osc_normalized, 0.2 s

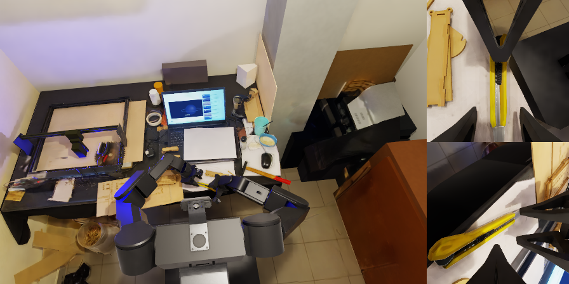R 367 -45 45, 29 67 -68, 27 63 73, 0. L 394 15 38, -25 -57 -79, -92 39 1, 43. Camera -161 -49 1335, 52 -3 -85, -9 -100 -3

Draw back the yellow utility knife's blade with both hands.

[-0.007, 0.004, 0.006, 0.000, 0.000, 0.000, 0.99, 0.001, 0.001, -0.002, 0.000, 0.000, 0.000, 0.15]
